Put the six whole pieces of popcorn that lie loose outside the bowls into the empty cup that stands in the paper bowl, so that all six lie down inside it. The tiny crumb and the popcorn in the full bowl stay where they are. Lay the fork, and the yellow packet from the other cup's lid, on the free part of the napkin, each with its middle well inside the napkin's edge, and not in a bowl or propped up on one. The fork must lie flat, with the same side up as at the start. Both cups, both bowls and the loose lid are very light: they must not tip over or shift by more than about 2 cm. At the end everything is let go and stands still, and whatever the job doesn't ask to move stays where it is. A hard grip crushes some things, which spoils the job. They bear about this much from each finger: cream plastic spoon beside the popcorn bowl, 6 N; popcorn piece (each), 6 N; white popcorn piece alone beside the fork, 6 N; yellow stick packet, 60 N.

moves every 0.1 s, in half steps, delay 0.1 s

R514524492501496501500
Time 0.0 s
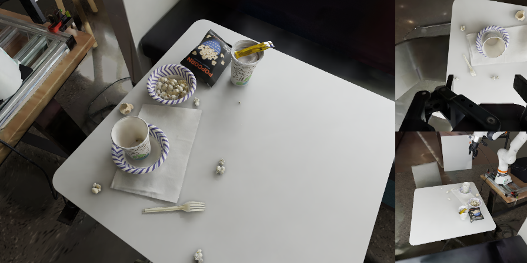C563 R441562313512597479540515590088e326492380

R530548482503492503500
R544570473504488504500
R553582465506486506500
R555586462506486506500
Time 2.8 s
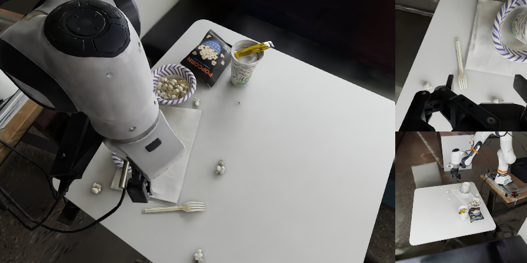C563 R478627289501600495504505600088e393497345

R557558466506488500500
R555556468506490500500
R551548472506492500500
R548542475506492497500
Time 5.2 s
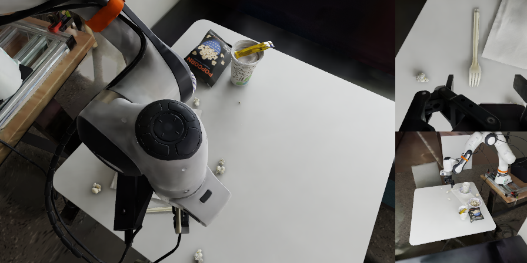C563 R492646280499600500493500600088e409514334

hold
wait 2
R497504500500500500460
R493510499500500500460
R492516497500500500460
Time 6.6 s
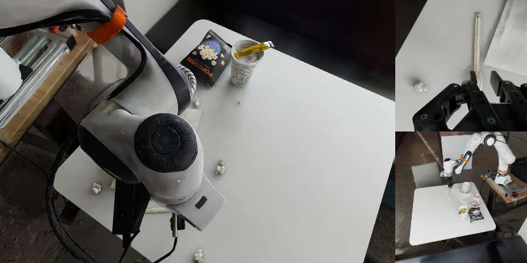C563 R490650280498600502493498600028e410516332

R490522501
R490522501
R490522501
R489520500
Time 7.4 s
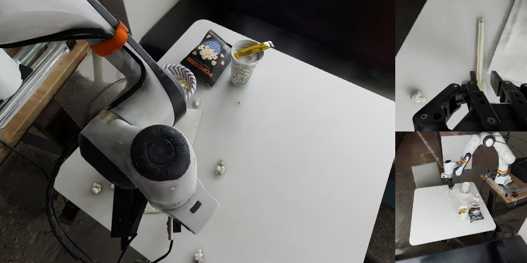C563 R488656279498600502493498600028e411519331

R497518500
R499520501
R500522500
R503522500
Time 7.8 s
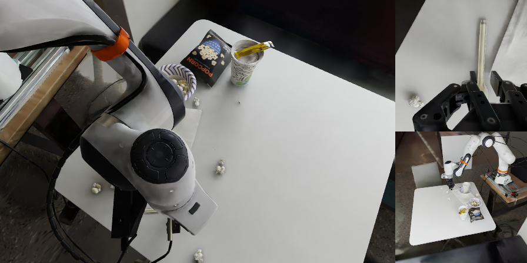C563 R487658279498600502493498600028e412520330

R501518499
R503514497
R504512496
R506512497
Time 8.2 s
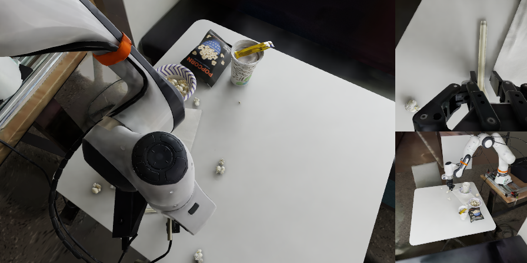C563 R487661279498600502493498600028e413521330

R506512497
R506514497
R506516497
R506518497
R506522497
R506524497
R500500500500500500500
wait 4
R499500501500500500472
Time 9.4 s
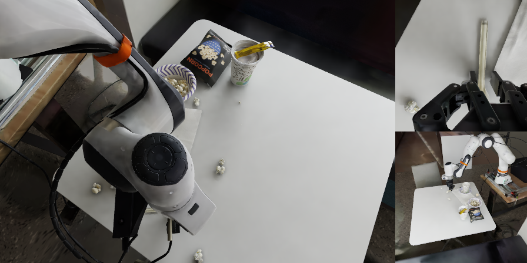C563 R487661279498600502493498600028e413521330

R499498501500500500472
R499498501500500500475
R496500499500500500485
R496500499500500500491
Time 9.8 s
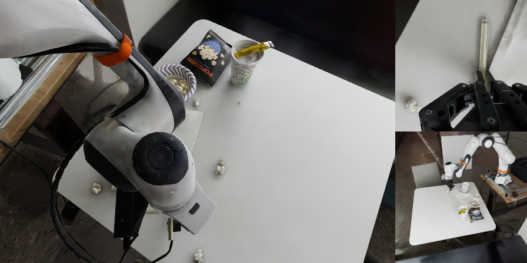C563 R487661279499600502493498600009e413521330

R496500501500500500491
R496500501500500500491
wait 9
R499472504500498500491
R499444507500496500491
R500434528500480500491
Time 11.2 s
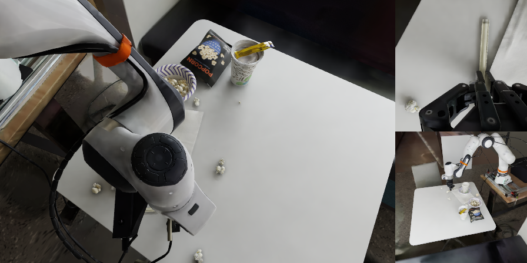C563 R487661279498600502493498600009e412520330

R503428548500466500491
R501440564500456500491
R498456569497452500491
R495468569496450501491
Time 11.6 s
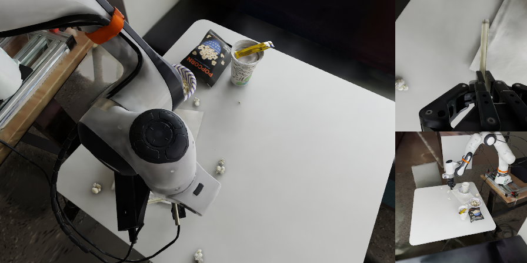C563 R488654287499600503477497597009e409515333

R497474565494448500491
R500474562494448500491
R503474559494448497491
R507472558493448496491
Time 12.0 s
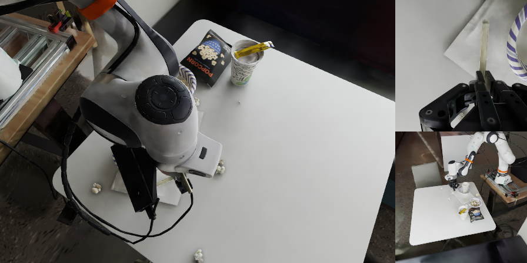C563 R488652298498600504453495588009e407511336

R507472558493448496491
R507472558493448496491
R507472558493448496491
R508474559493448496491
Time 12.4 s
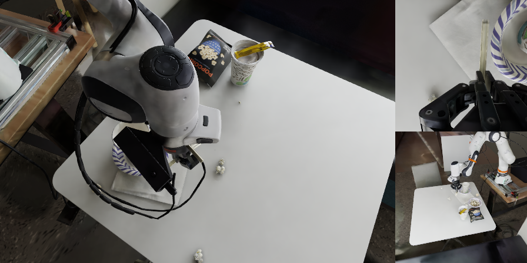C563 R488650309498600504431496572009e405508338

R510474558493448496491
R510478558493448496491
R511482557494448494491
R511498557494448494491
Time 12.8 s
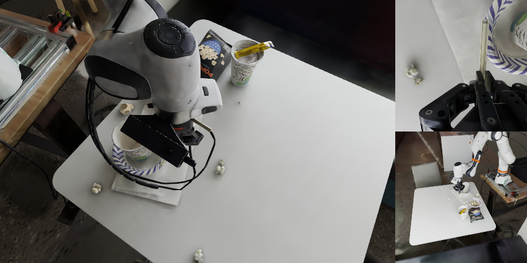C563 R489648320497600503414496551009e404506341

R511512554494450494491
R511514537493462496491
R511524523493474496491
R514530509494482494491
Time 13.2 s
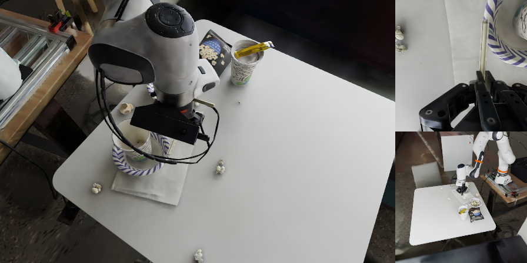C563 R488650329498600502405497531009e404506342

R516536501496488496491
R516536499496490496491
R518532499496492496491
R520526497496494496491
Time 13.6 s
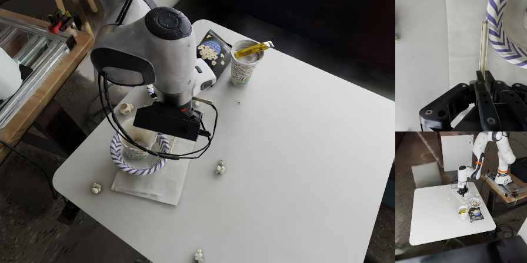C563 R487654332498600502403497525009e406507342

R518522496496496496491
R517522492496496496491
R518522490496496496491
R518522487494498497491
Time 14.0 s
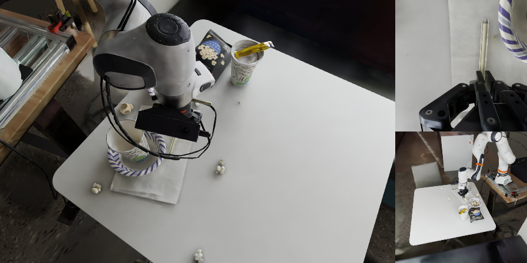C563 R487658333498600503403497523009e407509341

R520516486493498496491
R521510485493498496491
R523506486493500496491
R523502486493500496491
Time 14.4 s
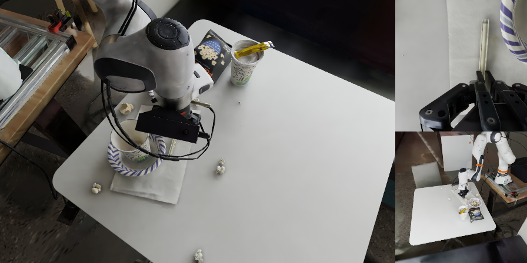C563 R487660333498600502402497522009e408510341

R523502486494500494491
R523502486494500494491
R520502489
R514502492
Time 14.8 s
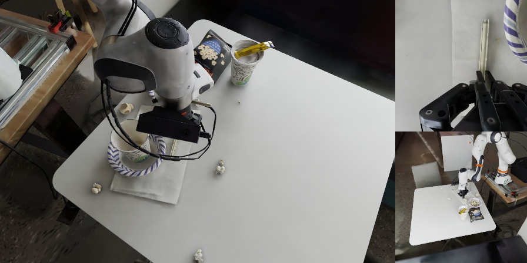C563 R488660332499600501402499521009e409510341

R513502496
R509502497
R504502499
hold
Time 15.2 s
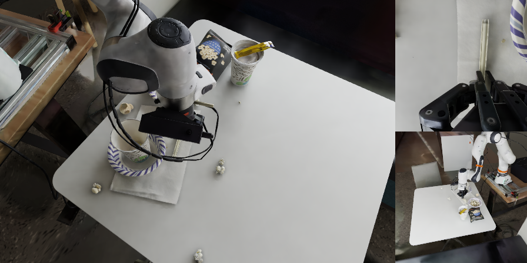C563 R489660331500600500402500522009e409511342

hold
hold
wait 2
R497498500501500501514
R499498501501500501512
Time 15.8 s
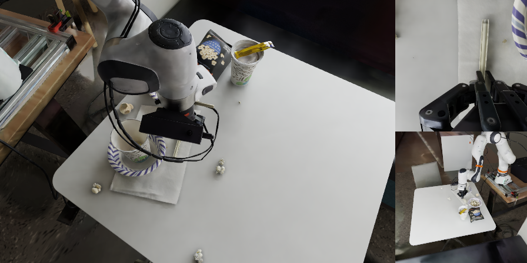C563 R490660331500600500402500522009e410511341

R499498501501500501512
hold
hold
hold
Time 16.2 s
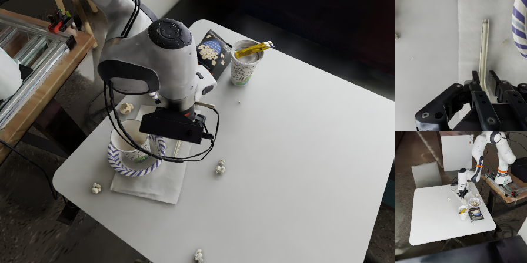C563 R490660331500600500402500522021e410511341

hold
hold
hold
hold
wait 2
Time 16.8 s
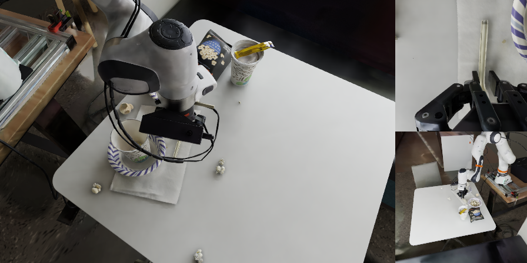C563 R489660331500600500402500522021e410511341

hold
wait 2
R500472500
R500442500
R517416520500512497500
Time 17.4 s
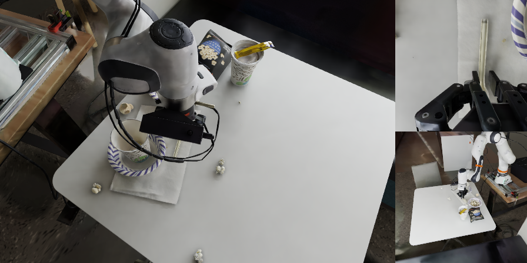C563 R490659332499600501402499522021e409510341

R531396537500524494500
R544406555500534494500
R548422568500538494500
R541446561500536494500
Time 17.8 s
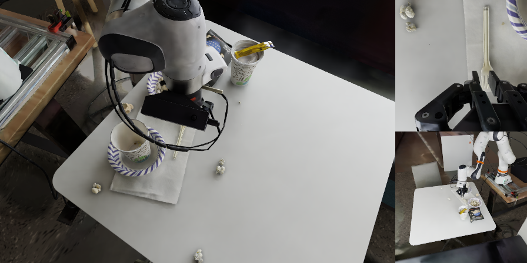C563 R495647336502600502405502532021e405506345

R544460561503538494500
R546464558503540494500
R542466548501536496500
R546462553503538494514
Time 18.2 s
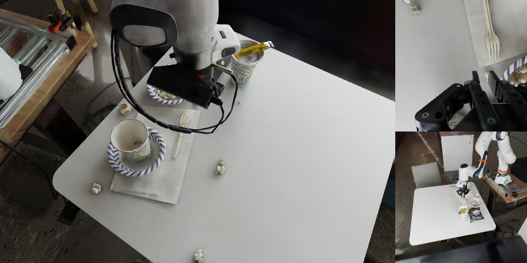C563 R503640346506600503412504548021e405504349

R552460555503540494514
R545464548503536494511
R548462551503538494500
R551462551504540496500
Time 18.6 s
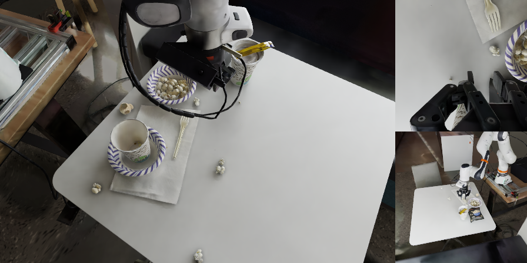C563 R510635355510599504422505562035e406504353

R546466544503538497500
R551466548504538496500
R555468553504540496500
R552474547504536496500
